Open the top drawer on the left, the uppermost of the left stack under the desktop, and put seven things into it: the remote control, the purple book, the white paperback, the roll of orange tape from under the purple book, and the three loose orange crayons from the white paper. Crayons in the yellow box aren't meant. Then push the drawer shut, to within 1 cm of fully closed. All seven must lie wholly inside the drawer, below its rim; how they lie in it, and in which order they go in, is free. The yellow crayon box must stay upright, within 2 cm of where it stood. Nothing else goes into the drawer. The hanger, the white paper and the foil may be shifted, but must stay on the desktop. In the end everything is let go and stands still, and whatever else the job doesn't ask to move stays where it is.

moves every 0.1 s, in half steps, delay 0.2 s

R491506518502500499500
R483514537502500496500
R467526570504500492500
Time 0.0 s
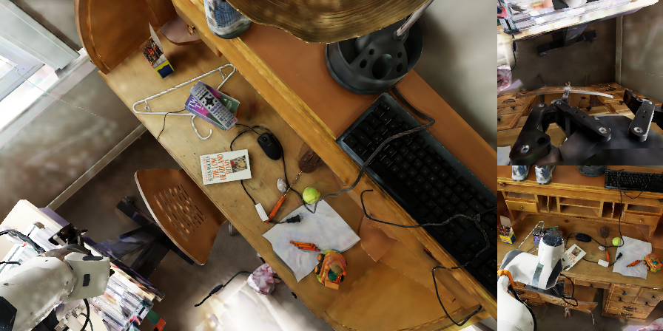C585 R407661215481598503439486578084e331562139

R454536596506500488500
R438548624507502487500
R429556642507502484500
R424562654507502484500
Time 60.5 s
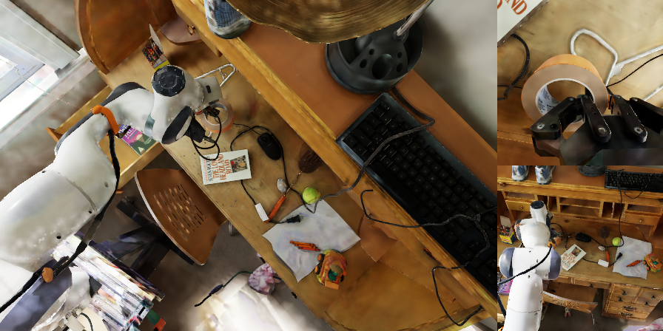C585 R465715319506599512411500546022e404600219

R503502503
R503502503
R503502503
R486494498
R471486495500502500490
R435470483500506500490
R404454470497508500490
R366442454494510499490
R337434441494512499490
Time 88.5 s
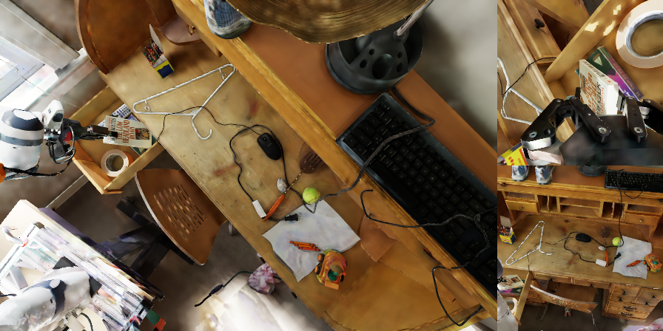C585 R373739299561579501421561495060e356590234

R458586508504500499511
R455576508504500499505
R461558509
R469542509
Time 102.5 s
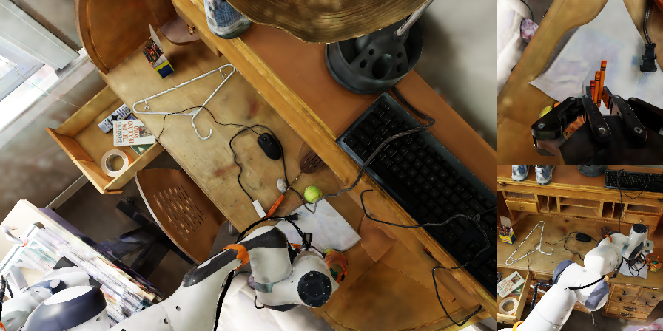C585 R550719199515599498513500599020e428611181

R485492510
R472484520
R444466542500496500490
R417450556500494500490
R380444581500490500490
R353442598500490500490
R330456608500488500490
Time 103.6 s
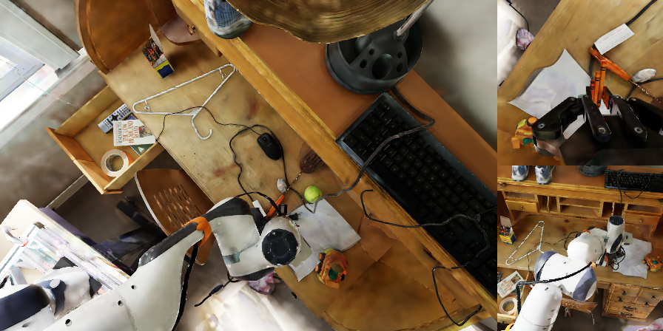C585 R525711226514599498506501600020e417592189

R319486600502488499490
R324484600503488497490
R327484601503486497490
R328484600503486497490
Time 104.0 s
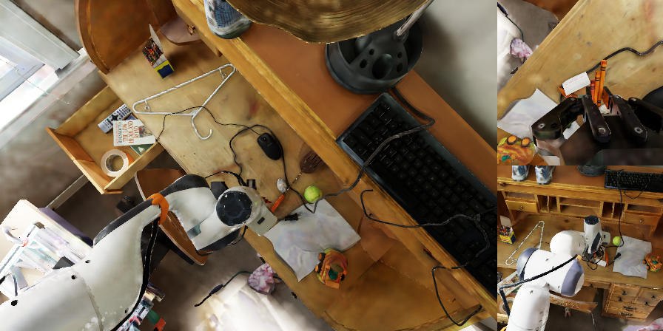C585 R504711242513599498501502600020e408584194

R330484598503488497490
R329486597503488497490
R329486594503488497490
R327488588504486499490
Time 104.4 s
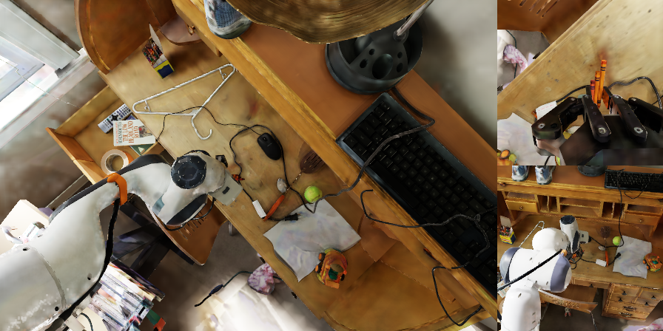C585 R479711263513599499494502600020e398578200

R325488582504486499490
R322490572506486498490
R321492565505488496490
R315494554504488499490
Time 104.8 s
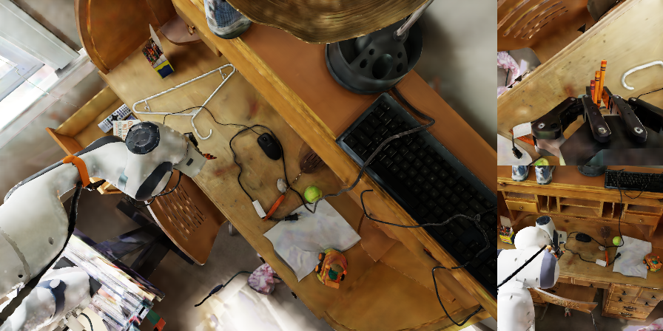C585 R455711280512599500488502599020e390575205

R311494546504486499490
R308494536504486499490
R309494528504486499490
R306496515504486499490
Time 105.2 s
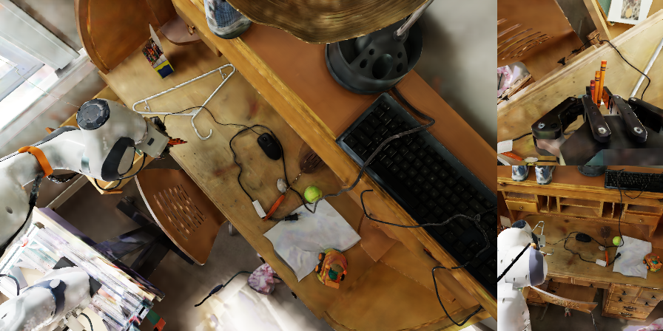C585 R432712290512599500483502598020e383573208

R306498507504486499490
R305498497504486499490
R306500492506488501490
R306502489506488501490
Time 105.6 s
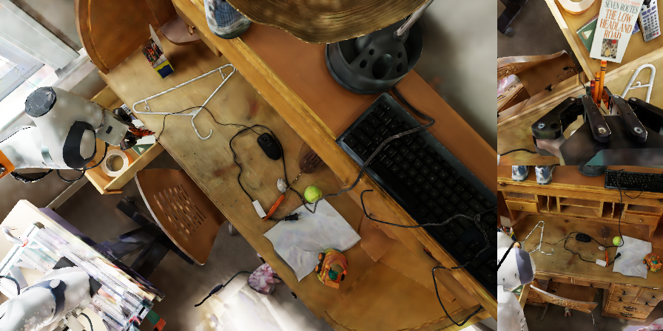C585 R404713297513599500476503597020e375571210

R307504486506488501490
R312520487506486501490
R317536486504486502490
R336574488504490502490
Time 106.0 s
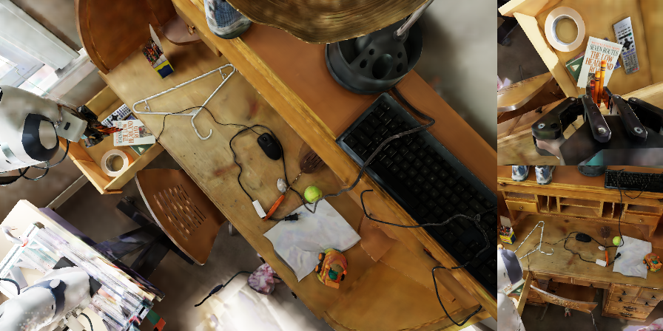C585 R375715299513599501471502596020e366570213

R354610491504492505490
R390648494504494505490
R419674501504496505490
R448680506502496506490
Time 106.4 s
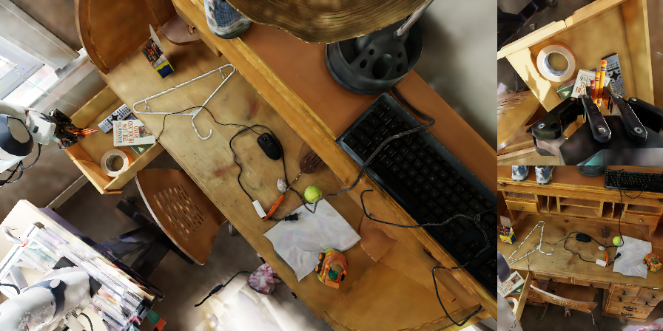C585 R349726298514599503467502594020e359577221

R461678509502498506490
R470658511504498505490
R475640510504498505490
R478612510504496505490
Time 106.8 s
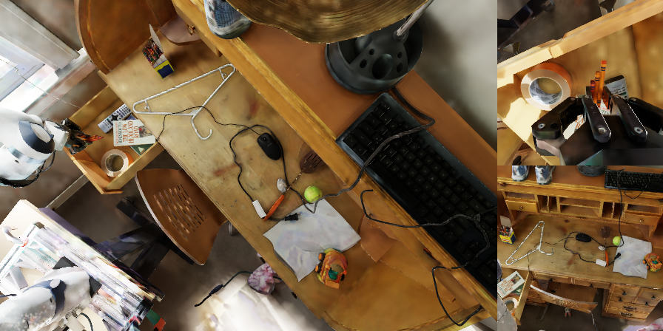C585 R344752298514599502467503594020e354592235

R479592509505496506490
R481566508507496505490
R481548505507498505490
R481526502505498506490
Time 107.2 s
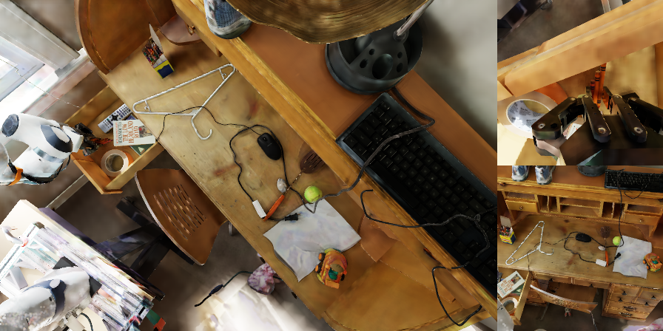C585 R343768299514599502466503594020e351605242

R480510501505498506490
R480500498505498506490
R482496497504498505490
R481496492502496506490
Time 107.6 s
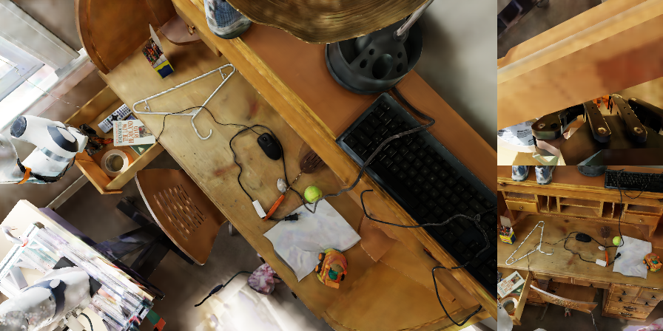C585 R343771300514599502467502594020e350609244

R481496492502496506490
R482496491502498506490
R488498489
R494498487
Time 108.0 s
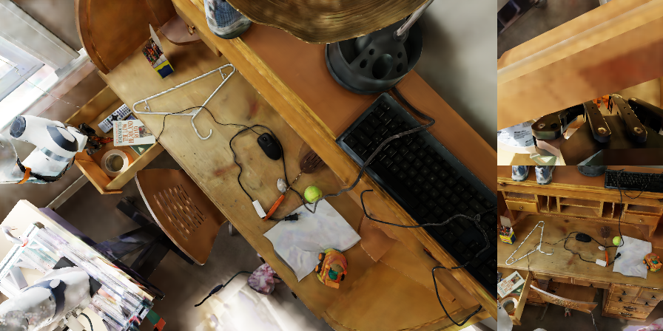C585 R342771300513599504466501594020e350610244

R500496490
R501496492
R501496492
R501496492
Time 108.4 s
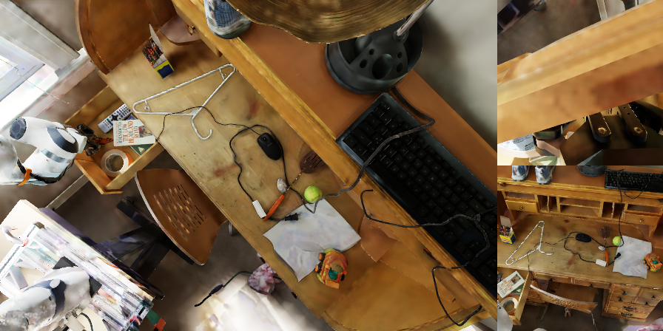C585 R341771300512599505465500594020e350610244

R501496494
R500496497
R501496502
R501496504
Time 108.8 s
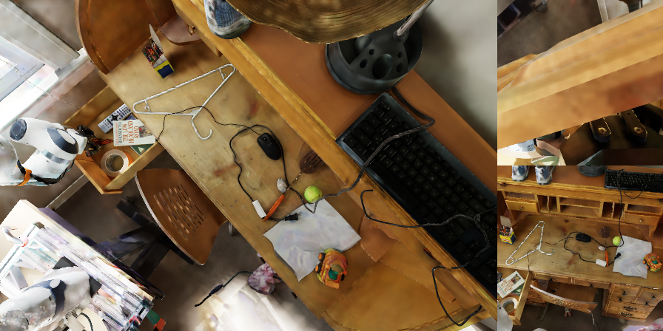C585 R341771299511599504465500594020e350609244

R501496504
R501496504
R501496504
hold
hold
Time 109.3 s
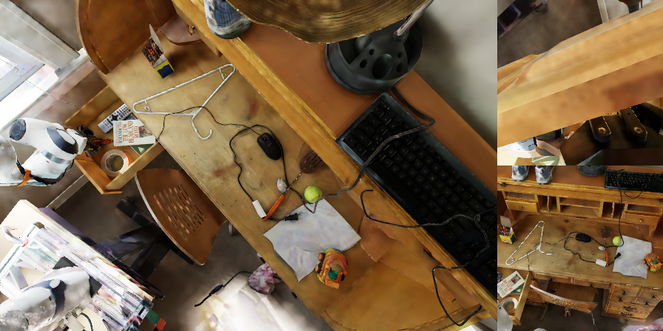C585 R341771299511599504466500594020e350609244

hold
hold
R502502499499500498516
R502502499499500498516
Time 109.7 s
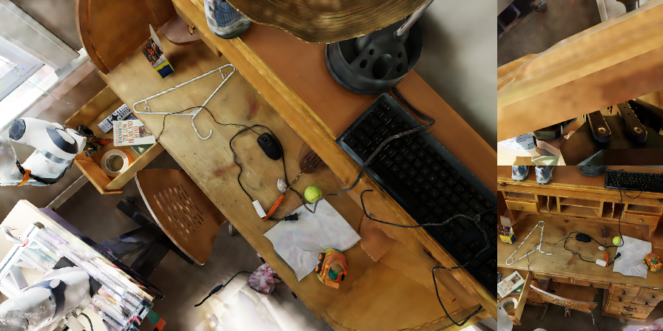C585 R341771299511599504466500594020e350609244

R502502499499500498516
R502502499499500498509
hold
hold
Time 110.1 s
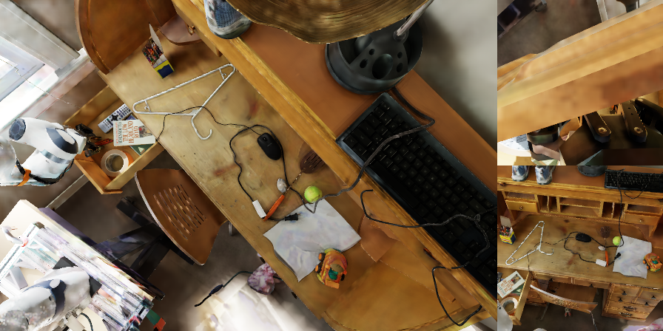C585 R341771299512599504466500594035e350609244

hold
hold
hold
hold
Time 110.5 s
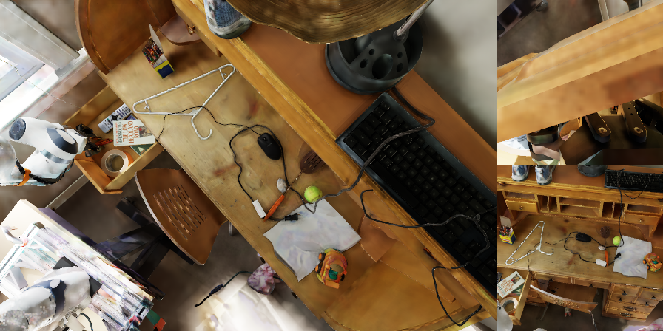C585 R341771299512599504466501594036e350608243

hold
R497482503500498500500
R497464503500494500500
R498426501500490500500
R502394499500486500500
R507354492500482503500
R510326487500478503500
R506310475497476503500
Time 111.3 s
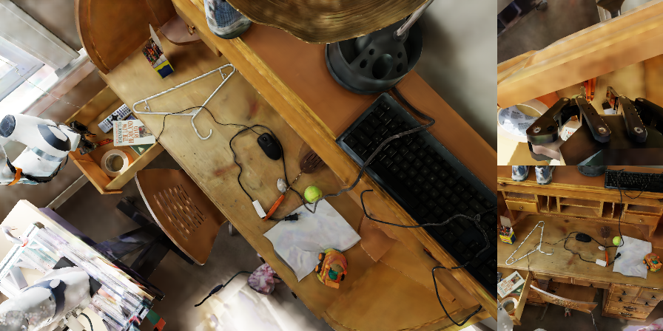C585 R340762301513599505463500593036e351602240

R498306463497474503500
R452352428497470500486
R414400397497468500486
R379454372497468500476
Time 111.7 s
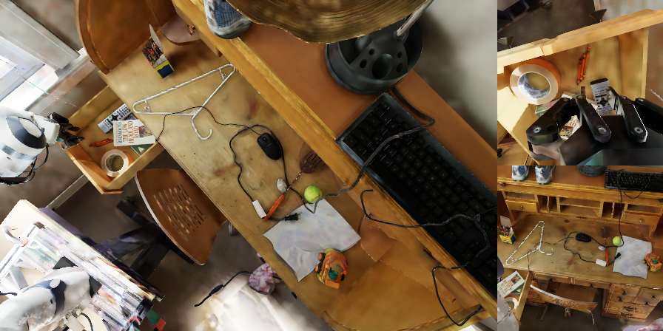C585 R338734301511599508451499587033e356583228

R365486365497468500485
R375530390500470497478
R385564418504472499486
R424604466506478501494
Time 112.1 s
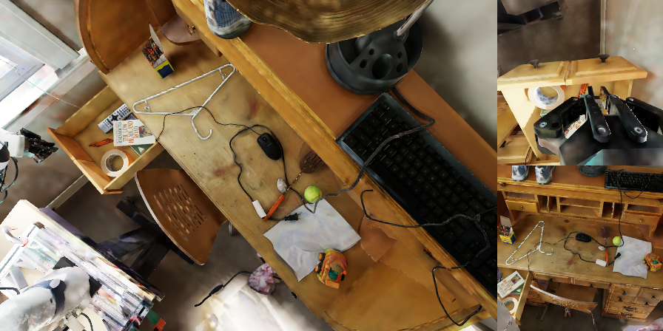C585 R318729283512599507437502578005e350575221

R457636504504482505500
R479646532502486506500
R488646548502490506500
R487628554502492506500
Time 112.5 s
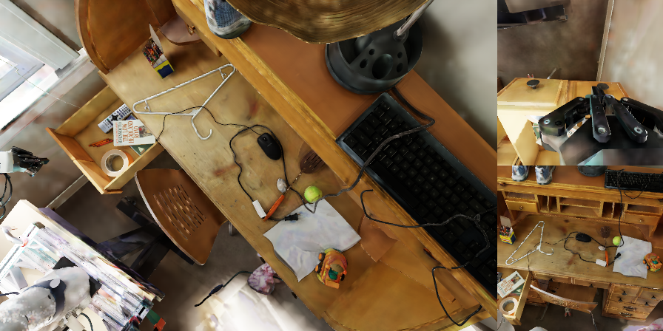C585 R310742277514598511429503570000e341582226

R481608553502492506500
R478580549502494506500
R480560542503494507500
R481540531503496507500
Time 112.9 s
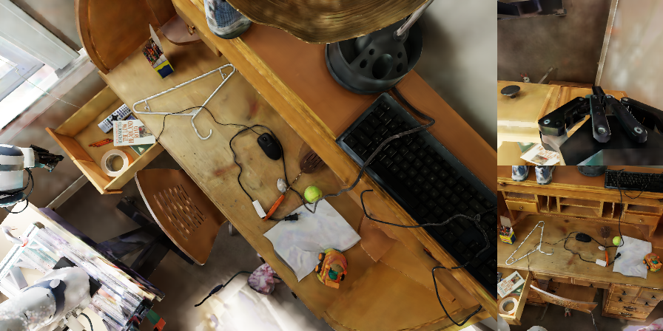C585 R311756282515598511427503568000e337593234

R486528521503496507500
R487520513501496507500
R488516510501498507500
R488514507501498507500
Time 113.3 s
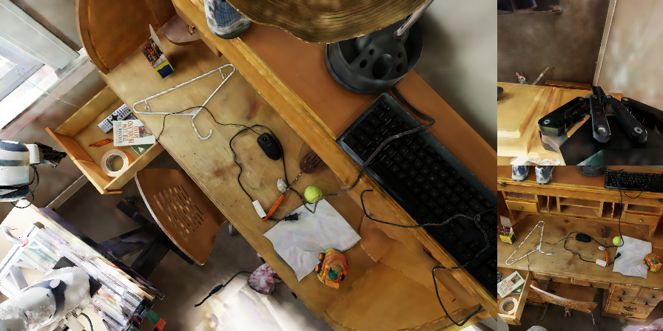C585 R310760285515598512426503567000e336598237

R488514507501498507500
R491514505501498507500
R495512504
R497508503
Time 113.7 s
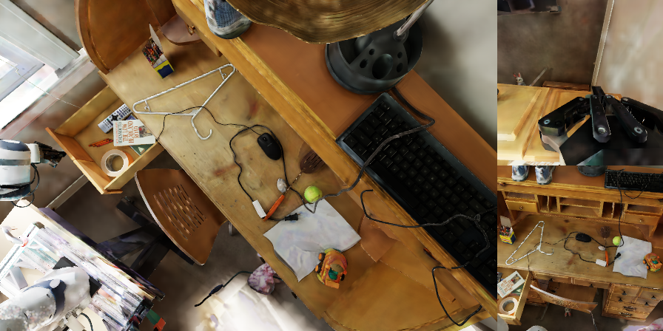C585 R308761286512598512426501567000e336599238

hold
hold
R498496501
R500496500
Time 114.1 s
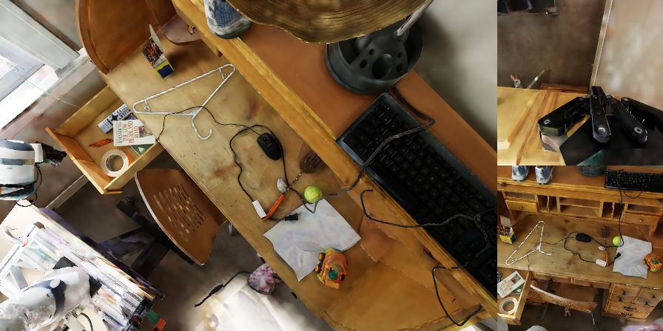C585 R308763286511599513425500567000e336601238

R502496499
R504496499
R504496499
R502496499
R502496499
R500496497
R508496504
R516496510502500499500
R523496520
R528496526503500497500
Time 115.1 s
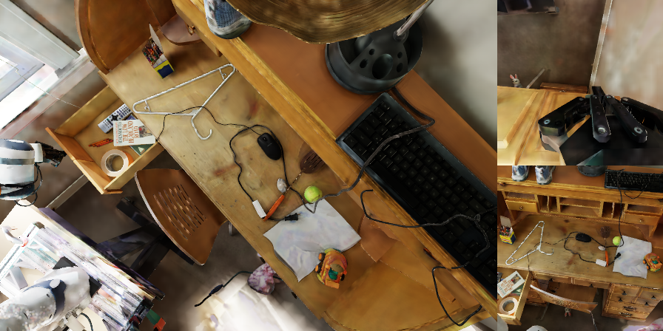C585 R308763286511599513425500566000e336601238

R540496540
R553496550505500496500
R583498577505500493500
R606498600508500491500
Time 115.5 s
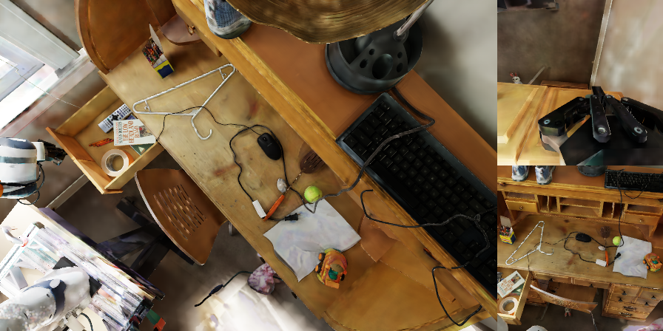C585 R311762288512598514426500567000e337601239

R625500617510498490500
R634502625510498490500
R636504627510498490500
R633506627508498488500
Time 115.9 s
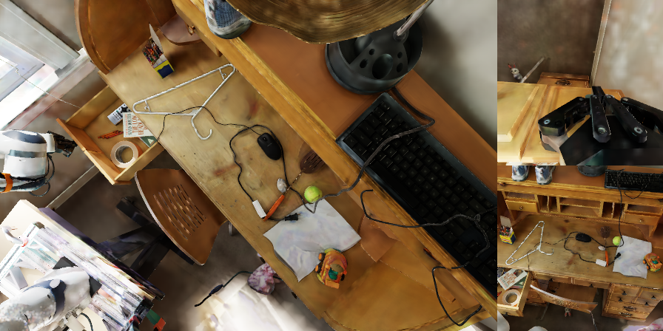C585 R323761299515597517426499568000e342602240

R630508624508500488500
R627510623508500488500
R625512620508502488500
R624512619507502487500
